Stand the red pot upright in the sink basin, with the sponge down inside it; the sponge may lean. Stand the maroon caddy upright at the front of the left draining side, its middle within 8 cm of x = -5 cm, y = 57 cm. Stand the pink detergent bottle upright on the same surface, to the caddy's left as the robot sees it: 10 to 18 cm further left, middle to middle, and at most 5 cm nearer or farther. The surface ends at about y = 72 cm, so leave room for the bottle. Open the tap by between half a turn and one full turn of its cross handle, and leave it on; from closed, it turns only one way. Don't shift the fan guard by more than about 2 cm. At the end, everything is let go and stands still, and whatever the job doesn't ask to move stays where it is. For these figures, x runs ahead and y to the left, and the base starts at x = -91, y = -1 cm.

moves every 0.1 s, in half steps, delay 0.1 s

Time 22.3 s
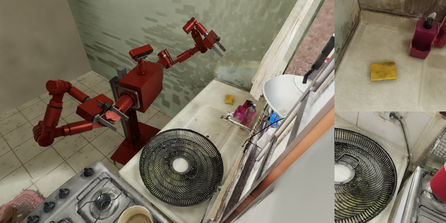C545 R451649376583538459470468410094e358665368 L604646545573560466459498409094e574657590 E474529

R523522428515512507500 L480516499503500505500
R526526415516514508500 L476518498503500505500e497492516
R529530405517516511500 L473522498503500505500e498492524
R533532400518516512500 L473522501
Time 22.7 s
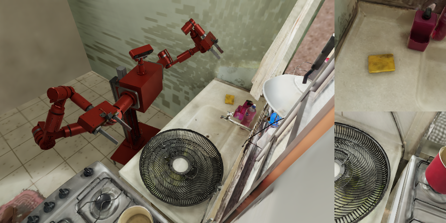C545 R456654358576548456463476410094e361665365 L599650544570563467459497409094e574656591 E474529

R533534400520518511500 L473522501505502504500
R531536399520518511500 L473524498503502505500e498494512
R531534399520518511500 L473522498503500505500e498490519
R531534399521518512500 L473522501503500505500
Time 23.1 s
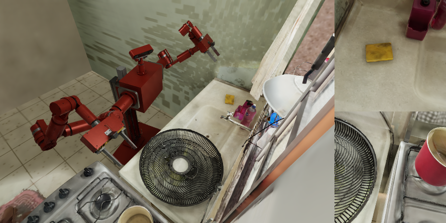C545 R463661337566560455453486413094e366661362 L593655544568566468459498409094e574656592 E474529

R531534399518516512500 L472522500503500505500
R531536399518516512500 L472524500505502504500e497490513
R517522442512510507500e524466496 L484514500e495486532
R504508485e506486502 Le494486529
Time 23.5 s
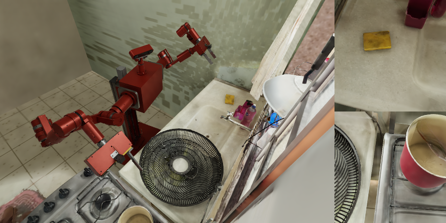C545 R469668318556570456445492417094e372652360 L588660544566569470458500409094e574655594 E474529

R514512457509508505500 L489508501500500503500
R528524414515514510500 L477518499502500504500
R519522443509510508500e539470491 L484512500e494484523
R518520450511510506500 L483512499503500503500e490478534
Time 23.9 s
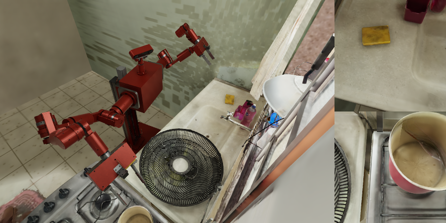C545 R473671307551575457440495420094e380646359 L585663544564571470458500409094e573653597 E474529

R523522425515512507500 L476518501503498505500
R523526425514512509500 L474522500503500505500
R521522440512510507500 L474520500502502504500e492486519
R513512469506506505500 L479516501502500504500e490482525
